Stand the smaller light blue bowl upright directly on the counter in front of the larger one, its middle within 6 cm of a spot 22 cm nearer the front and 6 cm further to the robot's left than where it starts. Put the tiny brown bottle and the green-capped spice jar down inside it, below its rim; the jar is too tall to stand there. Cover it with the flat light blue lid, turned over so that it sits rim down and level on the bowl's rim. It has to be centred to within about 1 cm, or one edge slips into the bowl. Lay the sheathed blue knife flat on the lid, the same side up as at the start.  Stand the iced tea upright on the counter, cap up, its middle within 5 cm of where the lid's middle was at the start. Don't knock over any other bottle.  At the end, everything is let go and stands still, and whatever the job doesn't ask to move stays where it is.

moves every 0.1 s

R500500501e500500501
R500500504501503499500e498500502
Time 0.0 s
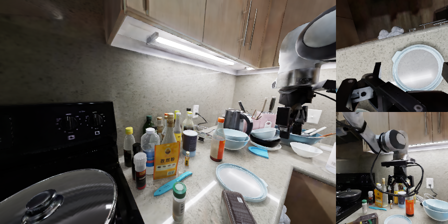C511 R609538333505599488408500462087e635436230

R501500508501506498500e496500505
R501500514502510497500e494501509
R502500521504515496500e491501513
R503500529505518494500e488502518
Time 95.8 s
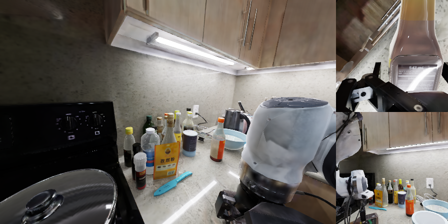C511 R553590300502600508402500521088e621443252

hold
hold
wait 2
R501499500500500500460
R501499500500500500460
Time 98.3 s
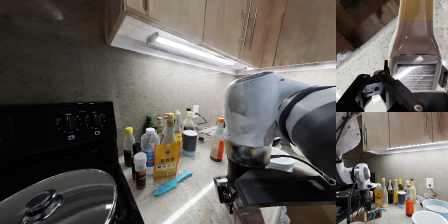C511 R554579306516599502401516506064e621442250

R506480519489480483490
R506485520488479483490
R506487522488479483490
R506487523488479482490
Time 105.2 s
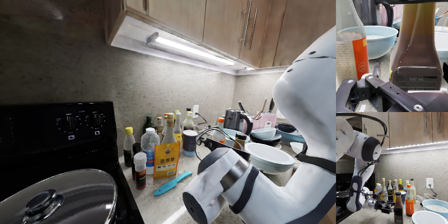C511 R582570355574506567567500426088e601472282

R501511498
R501511498
R502509499
R502507499
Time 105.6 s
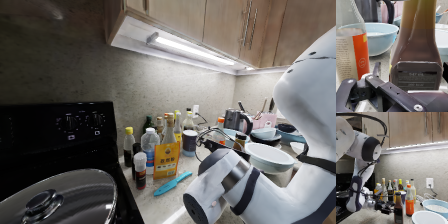C511 R582571355573508568568499427088e601472282

R503504500
R502503500
R490500490
R478498479
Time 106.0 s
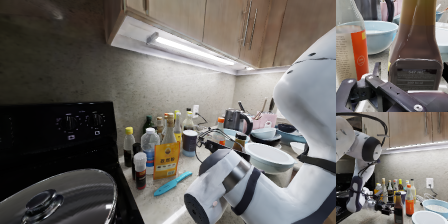C511 R582572355573509568568499427088e601472282

R469496470
R465490465498501505500
R465485464496502509500
R472479472493503514500
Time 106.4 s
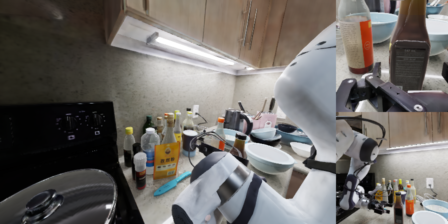C511 R571573345571517568570499428088e599471280

R480475480490503518500
R486474486488502520500
R492474488486501521500
R494474487485499520500
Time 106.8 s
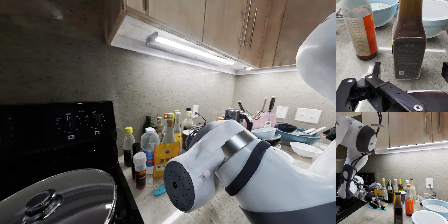C511 R564568341567540563567505426088e605461274

R494474485485498519500
R494474484486498519500
R493475483486498518500
R493475483486498518500
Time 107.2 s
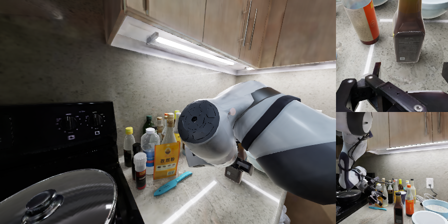C511 R560563337554563555566508425088e615451265

R493475483486498518500
R493475484487498519500
R493475484487498518500
R497480488492498512500
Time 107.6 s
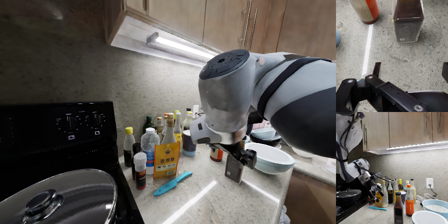C511 R556557333538581544564511424088e620443253

R502485493497498505500
R503492494
R502497495
R501498496
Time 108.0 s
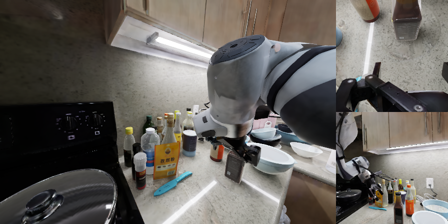C511 R557555332536582544565512425088e620441246

R500498497
R500497498
R500497499
R500497499
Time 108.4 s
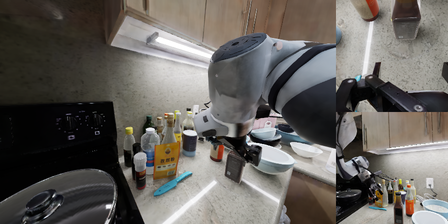C511 R557555332535583544565512425088e620441245

R500499500
hold
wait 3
R499502500499500501500e500500501
R495506497495500503500e501501504
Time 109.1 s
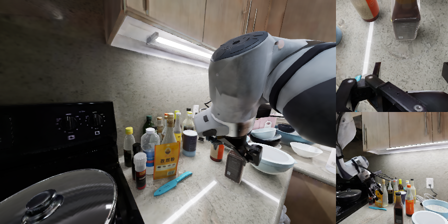C511 R557554332535583544565512425088e620440245

R491511494490499505500e501502508
R485516491485499509500e502504514
R478521490480499512500e502506520
R470524489477498516500e501509527
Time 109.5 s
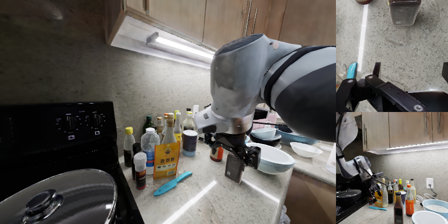C511 R553559329527591531565507424088e620441246

R463525492475498519500e500511533
R458525495474498521500e499514538
R455525501475498523500e497517541
R454525507478498524500e494519542
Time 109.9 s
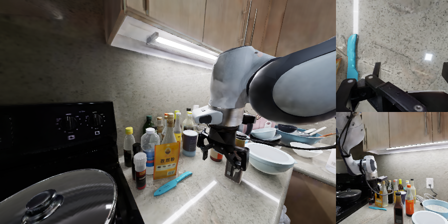C511 R543564327504599509565504424088e620443253

R456525514481499525500e492521541
R461525520485500524500e490522540
R466525525489501522500e488522537
R472525528492501519500e486522533
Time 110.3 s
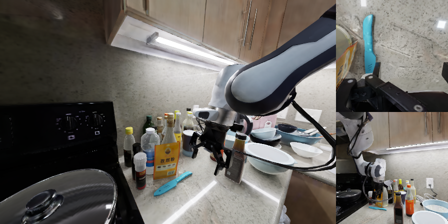C511 R535568333481598497562510422088e619447260

R477525528495502515500e485521530
R481523525496501512500e485519525
R484521520498501509500e487517521
R486517512498500506500e489514516
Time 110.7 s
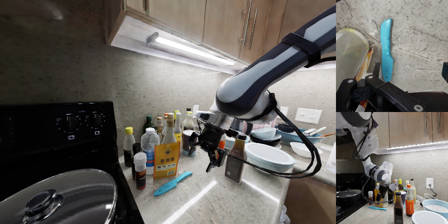C511 R532573343466594496556517419088e617451266

R488513505498499503500e491510512
R489511499
R490509497
R490509496
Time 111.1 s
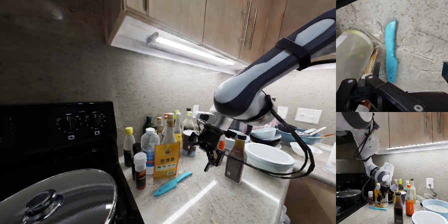C511 R531574344464593497556519419088e616452268

R491509496
R493509496
R495507497
R498504499
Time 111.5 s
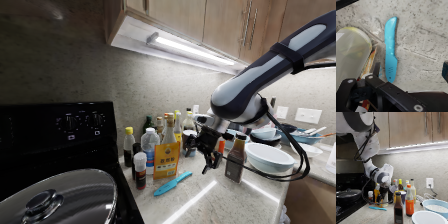C511 R529576344464593495557518420088e615453269

hold
R501498499
R502497498
R502498498
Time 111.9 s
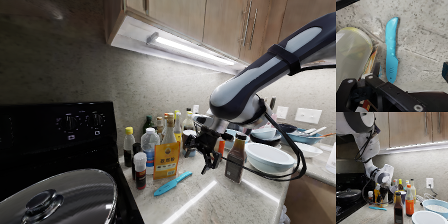C511 R529576344464593495557517420088e614454269

R502498498
R502498498
R502498498
R502498499
R502498499
R502498499
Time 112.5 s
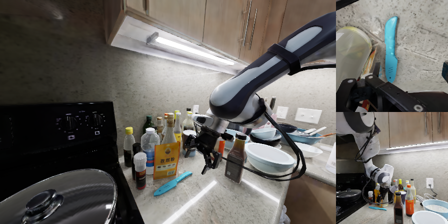C511 R529576344464593494557517420088e614454269

R502499499
R502499499
R502500499
R502501499
R502501499
R501501498
R501501498
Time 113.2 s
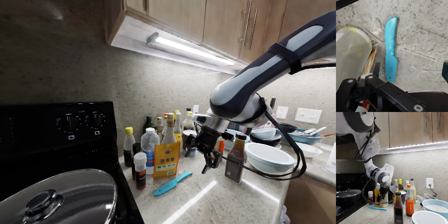C511 R529576344464593494557517420088e614453269

hold
hold
hold
hold
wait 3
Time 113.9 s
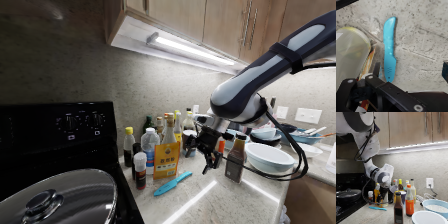C511 R530576343464593494557517420088e615453269

R496511511499500496460
R494521521498500492460
R491530530498501489460
R488531531498501489463
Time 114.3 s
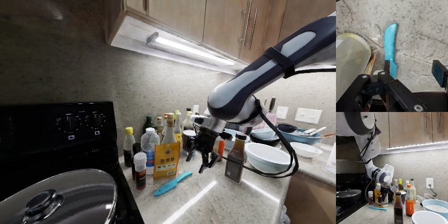C511 R530579346469595493558513420059e612456271

R486535528498501491474
R487535523498501493483
R490532519499501494493
R492529517499501494500
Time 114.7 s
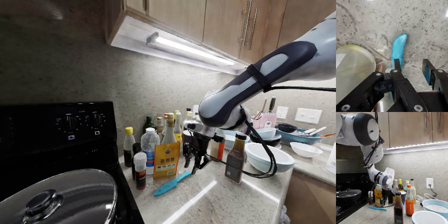C511 R527586350474596491559509419037e608462277

R493525515499501495500
R493521514500501495500
R494519513500501495500
R495518512500501495500
